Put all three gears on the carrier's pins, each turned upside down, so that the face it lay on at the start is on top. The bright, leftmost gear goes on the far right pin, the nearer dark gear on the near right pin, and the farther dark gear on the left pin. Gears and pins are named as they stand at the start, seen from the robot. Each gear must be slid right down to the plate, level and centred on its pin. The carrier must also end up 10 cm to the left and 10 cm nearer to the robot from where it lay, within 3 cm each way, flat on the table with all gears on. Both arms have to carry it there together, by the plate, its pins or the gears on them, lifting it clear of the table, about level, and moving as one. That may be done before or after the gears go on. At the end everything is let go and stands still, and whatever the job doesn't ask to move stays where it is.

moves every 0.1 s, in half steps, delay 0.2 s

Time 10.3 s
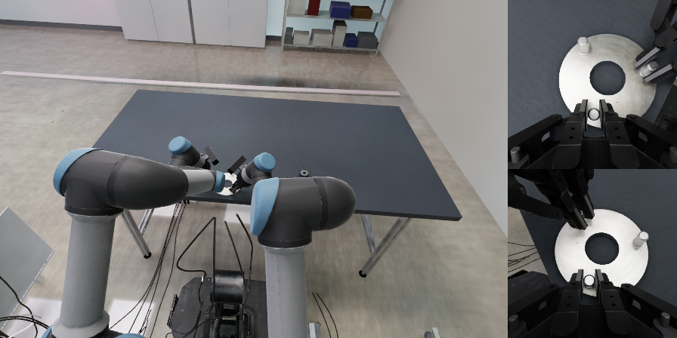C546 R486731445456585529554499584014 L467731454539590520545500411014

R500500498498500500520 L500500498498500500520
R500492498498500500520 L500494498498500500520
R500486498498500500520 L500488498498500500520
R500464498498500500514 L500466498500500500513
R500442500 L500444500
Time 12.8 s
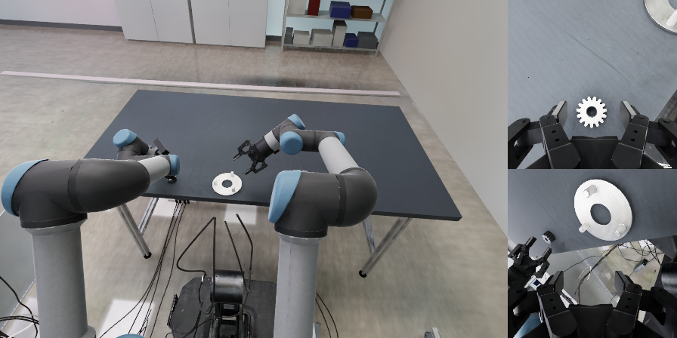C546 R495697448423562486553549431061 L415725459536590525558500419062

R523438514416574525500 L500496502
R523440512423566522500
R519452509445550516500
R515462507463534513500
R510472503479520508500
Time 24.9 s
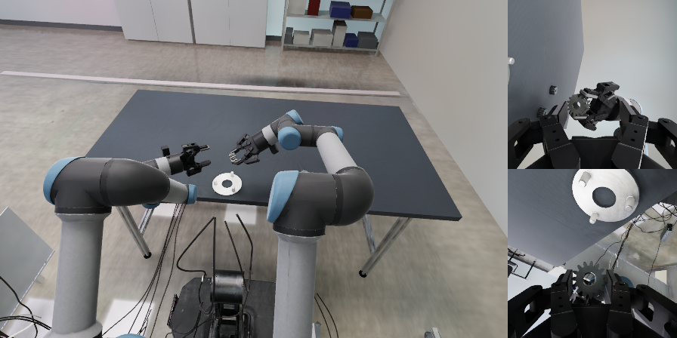C546 R488694454426566487550539423039 L463684449587507549499401517061

R493552537585418457490 L498508502
R493552537585418457490 L500508502
R493552539585418457490 L500506502
R493552539585418457490 L500504500
R493552539585418455490
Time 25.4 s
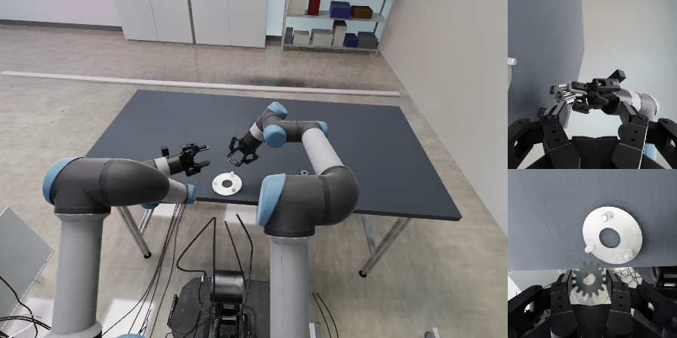C546 R487701458446584492581548466039 L463685449587508549499402518061

R493552537585418455490
R491548537585420455490
R491550537583420457490
R491554537583422457490
R492554531571432464490
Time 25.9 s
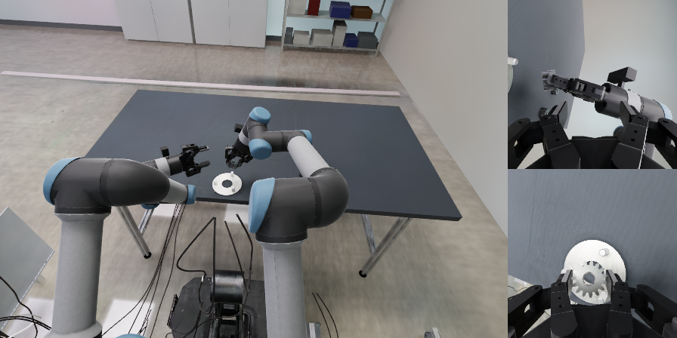C546 R486712464468593515592527528039 L463685449587508549499402518061

R492554527562444469490
R495546518542460479490
R497540510527474486490
R498528506515486493490
R498520504508492497490
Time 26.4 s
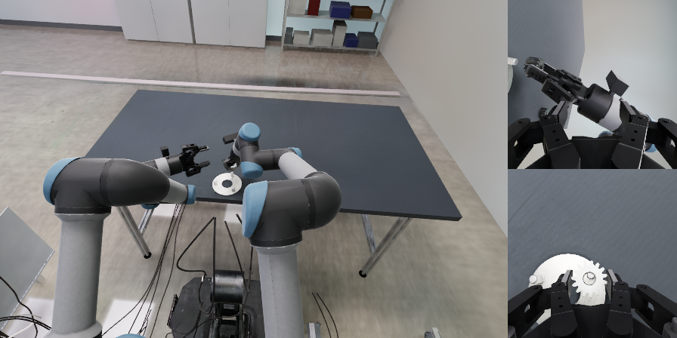C546 R485719467474591533583503556039 L463685449587508549499402518061

R498512502
R498508502
R498506500
hold
hold
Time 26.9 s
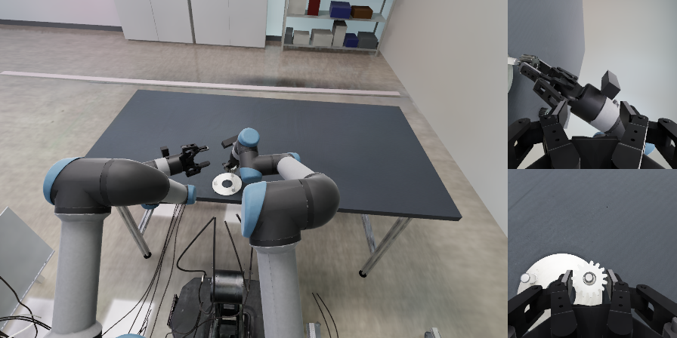C546 R485721467474590535581500558039 L463685449587508549499402518061

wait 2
R498502500
R496504500
R496508500
R498510500
R498512502
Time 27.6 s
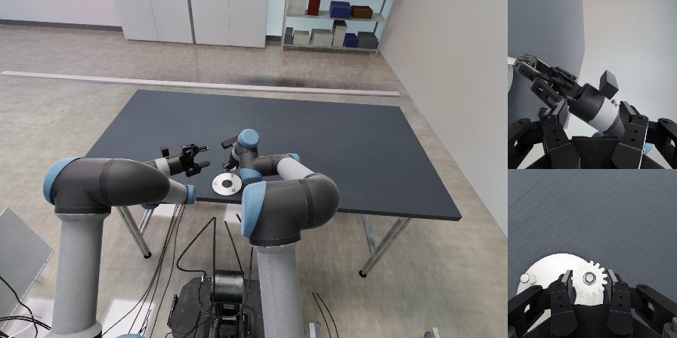C546 R485722467474590535581500559039 L463685449587508549499402518061

R500514502
R500516502
R500518500
R500518500
R500520500
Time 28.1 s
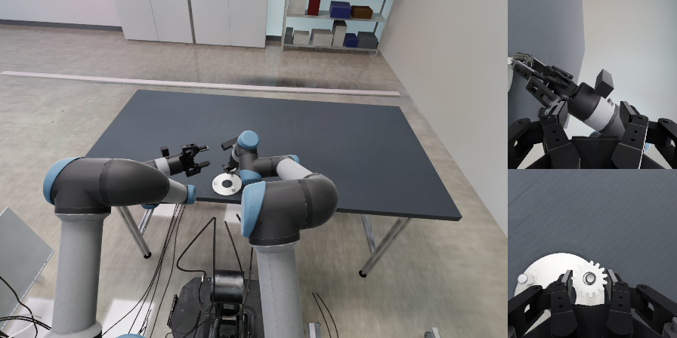C546 R484724467474590535581500559039 L463685449587508549499402518061

R500524500
R500530500
R500530500
R500532500
R500528500
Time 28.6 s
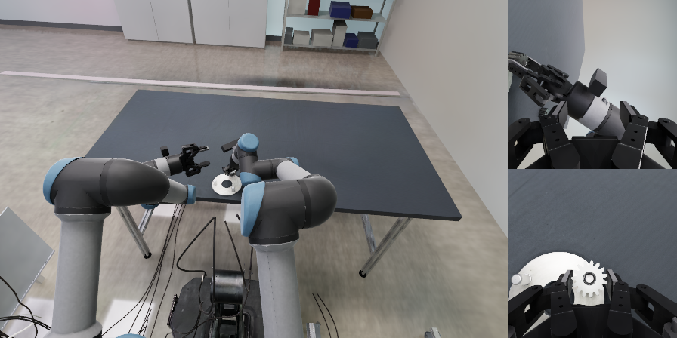C546 R484727468474590536581500559039 L463685449587508549499402518061

R500524500
R500516500
R500510500
R500506500
R500506500
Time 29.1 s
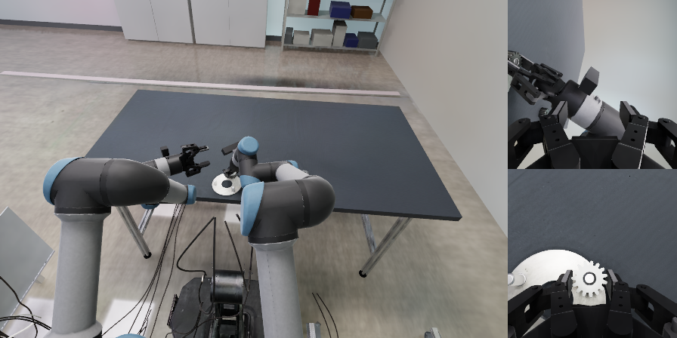C546 R484731468474590536581500559039 L463685449587508549499402518061

R500506498
R500506498
R500506498
R500506498
R500504498498502498522
R500502498498502498522
R500496498498502498522
R500490498500500500522
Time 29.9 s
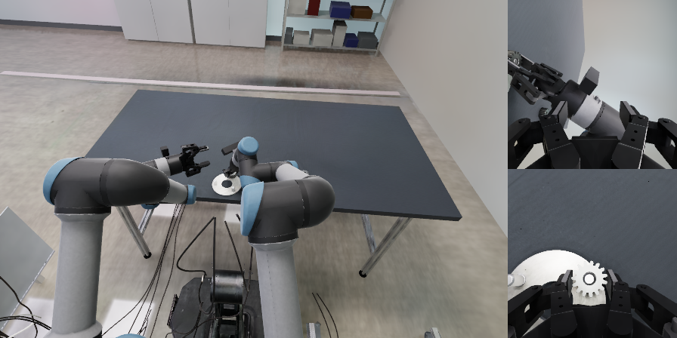C546 R484731468474590536581500558039 L463685449587508549499402518061

R500468498500500500520
R500446500
R518434495500506500500
R535428489500510500500
R584438475500524500500
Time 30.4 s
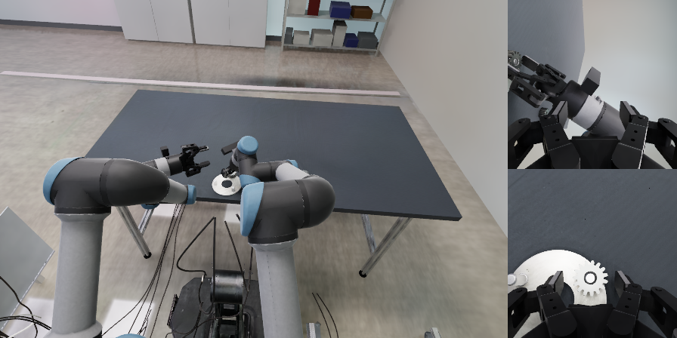C546 R484728467474590535581500558062 L463685449587508549499402518061

R629450462500536500500
R671460449502548500500
R700466440502556500500
R715470433502560500500
R723472430502562500500
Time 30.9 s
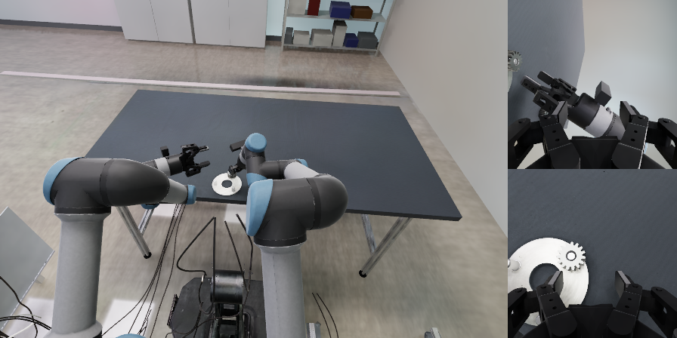C546 R503722461481590539591500542062 L463685449587508549499402518061

R727478428502562500500
R727484426502564500500
R719498429502560498500
R709510432502558498500
R670520445502548498500
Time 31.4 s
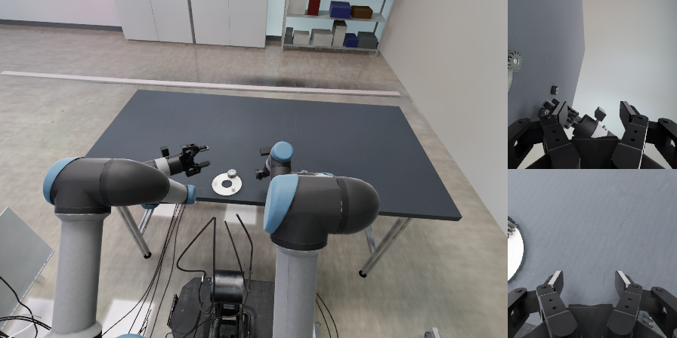C546 R532721452493590543599500515062 L463685449587508549499402518061

R635524457502538500500
R590520473502526500500
R557512484502516500500
R534504493500508500500
R518498497
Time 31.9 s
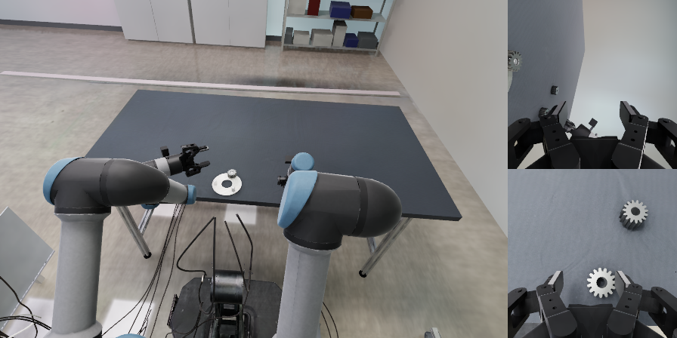C546 R553725445502590544600500494062 L463685449587508549499402518061

R512498499
R508496499
R506496500
R506496500
R504496500
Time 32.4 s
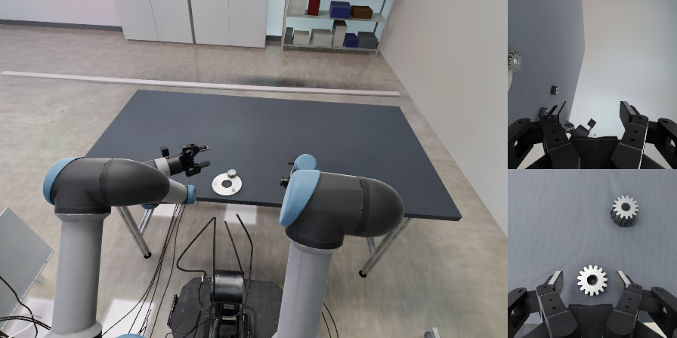C546 R555725444503590543600500493062 L463685449587508549499402518061

R502494502
R502494502
R500494502
R500496502
hold
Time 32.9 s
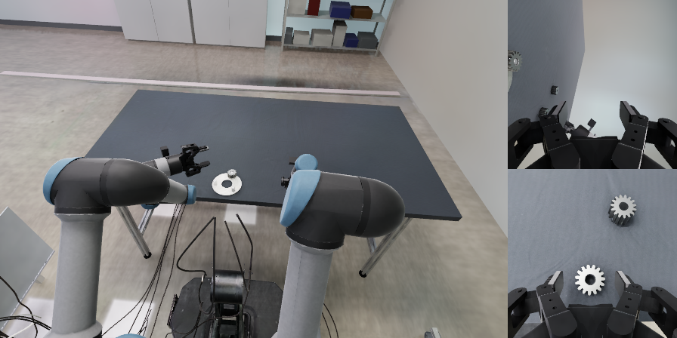C546 R556725444503590543600500493062 L463685449587508549499402518061

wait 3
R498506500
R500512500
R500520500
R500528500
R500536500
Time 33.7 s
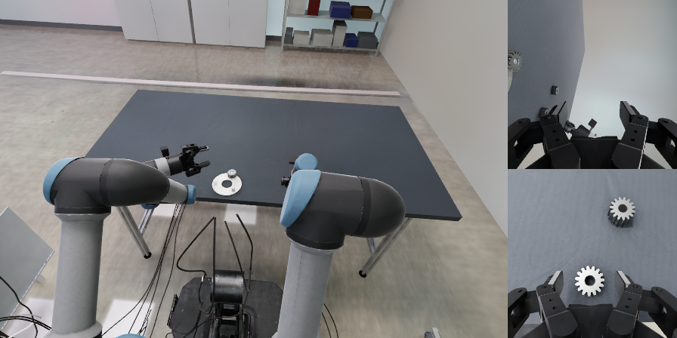C546 R556725444503590544600500493062 L463685449587508549499402518061

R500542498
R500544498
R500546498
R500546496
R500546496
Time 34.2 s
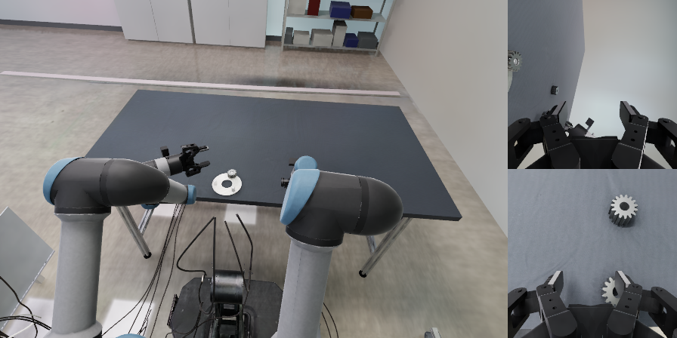C546 R556728445503590544600500493062 L463685449587508549499402518061

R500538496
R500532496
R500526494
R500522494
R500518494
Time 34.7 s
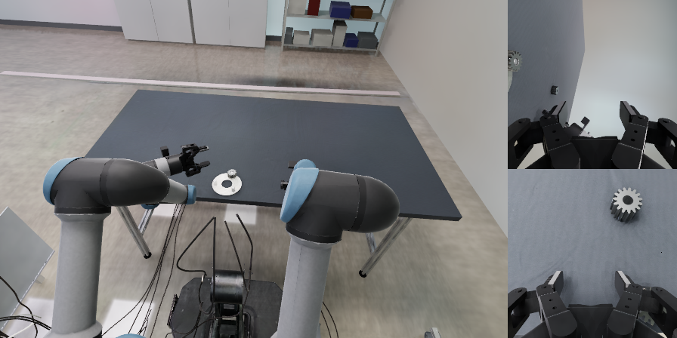C546 R556732445503590544600500493062 L463685449587508549499402518061

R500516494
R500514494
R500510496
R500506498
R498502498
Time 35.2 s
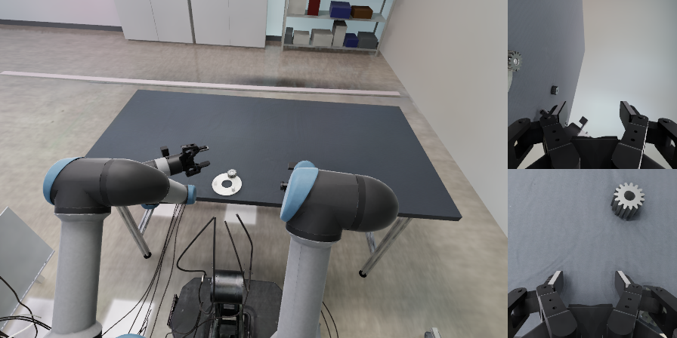C546 R556734445503590543600500493062 L463685449587508549499402518061

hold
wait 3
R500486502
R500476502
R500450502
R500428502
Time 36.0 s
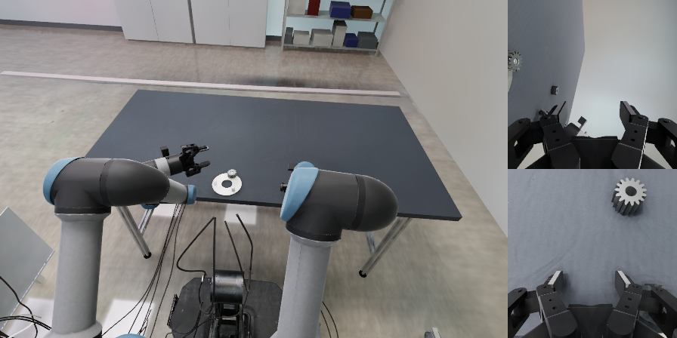C546 R556734444503590543600500493062 L463685449587508549499402518061

R510428499
R522434494
R551450484
R578462474504502500500
R596474466
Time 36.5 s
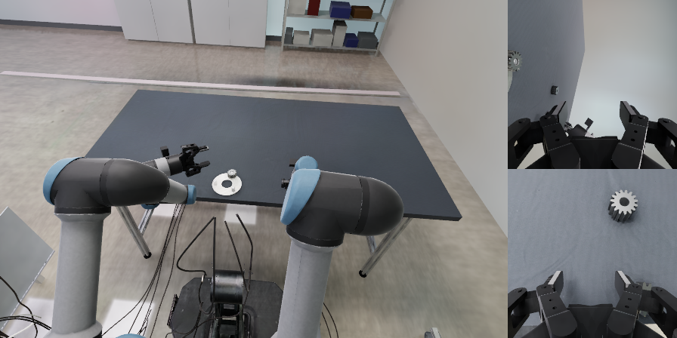C546 R557727444503590543600500493062 L463685449587508549499402518061

R603484462
R588490467
R572496474
R547496482
R529496492
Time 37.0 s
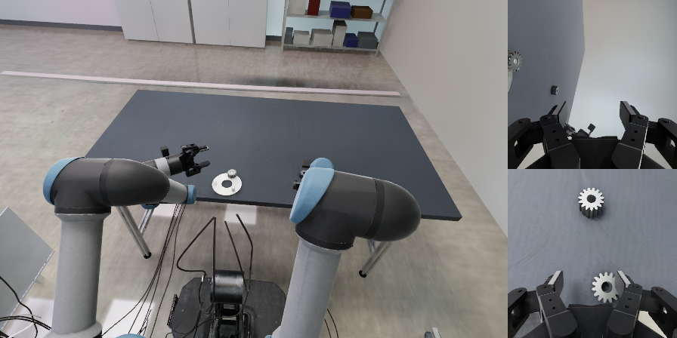C546 R571725438503590543600500492062 L463685449587508549499402518061

R518494497
R510492499
R506492502
R504492502
R502492502
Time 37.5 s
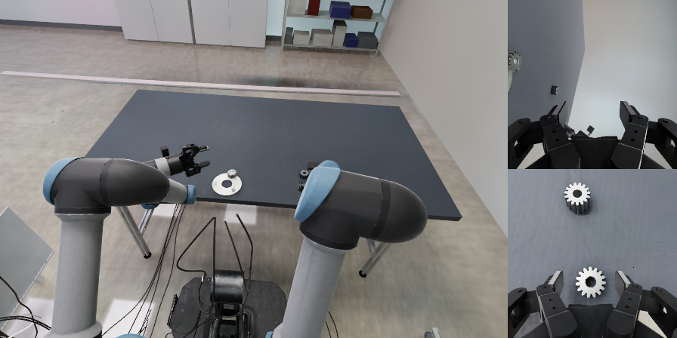C546 R574725437503590544600500492062 L463685449587508549499402518061

R502494502
R500496500
hold
hold
hold
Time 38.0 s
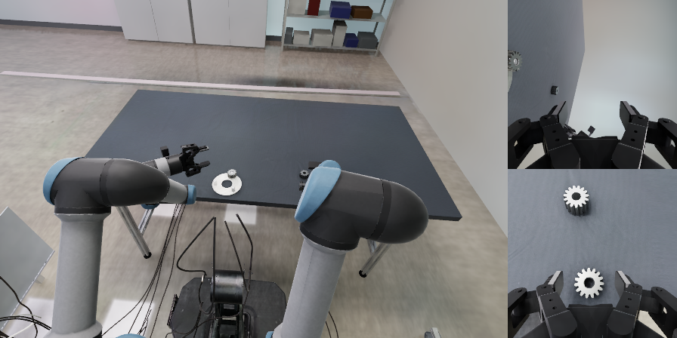C546 R574724437504590544600500492062 L463685449587508549499402518061

hold
R500506500
R500512500
R498520500
R498528500
R498536498
R498540498
R498542498
R498542498
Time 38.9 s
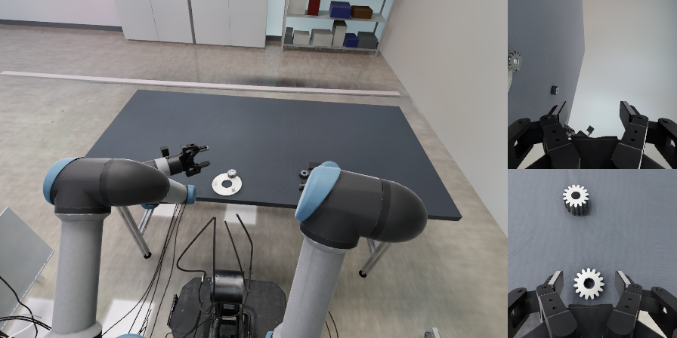C546 R574726437504589545600500492062 L463685449587508549499402518061

R498542498
R496542498
R496534496
R496528496
R496520496
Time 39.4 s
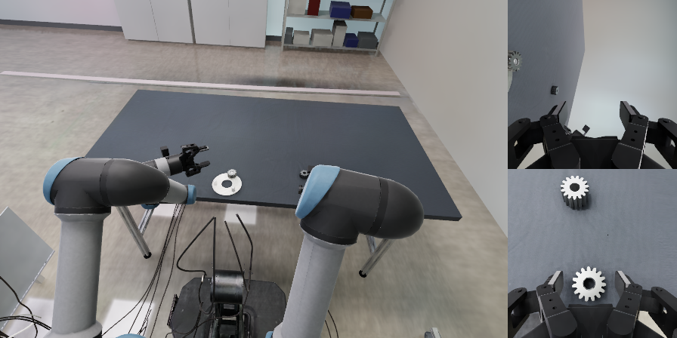C546 R574731438504589545600500492062 L463685449587508549499402518061

R496516498
R496514498
R496512498
R498510498
R498508498
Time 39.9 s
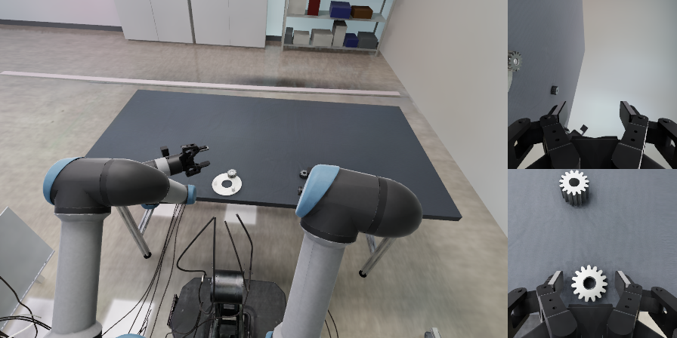C546 R574733437504589545600500492062 L463685449587508549499402518061

R498504500
hold
hold
hold
hold
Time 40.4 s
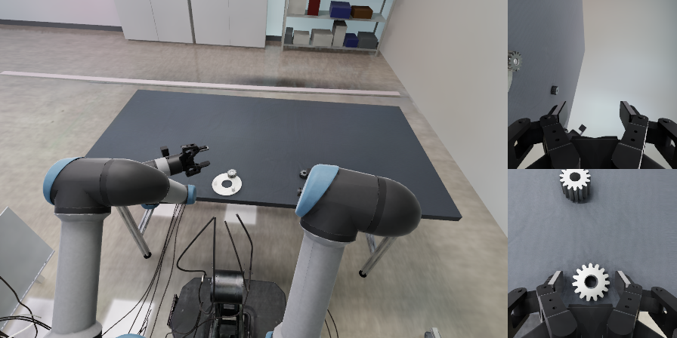C546 R573734437504590544600500492062 L463685449587508549499402518061

R502496502
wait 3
R502498500500500500460
R502498500500500500460
R502496500500500500460
R502496500
R502490500500500500460
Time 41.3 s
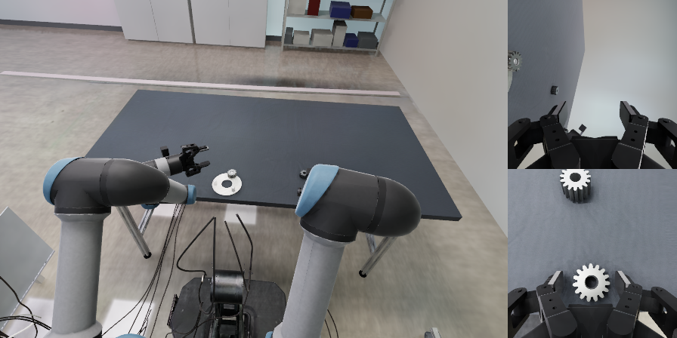C546 R573734437504590544600500492049 L463685449587508549499402518061

R502482500500500500461
R500462500500500500461
R498442502500500500461
R482428505493510511490
R464418507485518519490
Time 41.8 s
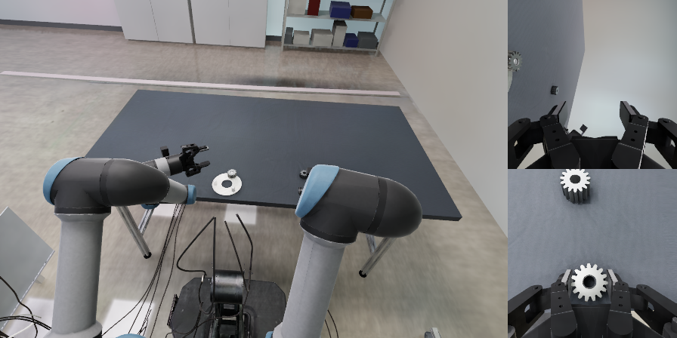C546 R574731437503590544600500492039 L463685449587508549499402518061

R433416513469534539490
R405416515458546551490
R381416519447556564490
R367416520439562571490
R359414523436566575490 L502500500
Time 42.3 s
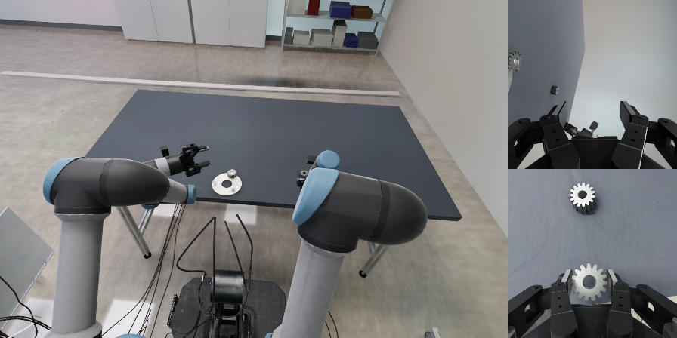C546 R566720439493595531596514476039 L463685449587508549499402518061

R355414523434568577490
R353416523432568580490 L520500502
R351418524432570580490 L538500503500502500500
R352420526432570580490 L573500504500506500500
R352420526432570580490 L603500506500508500500
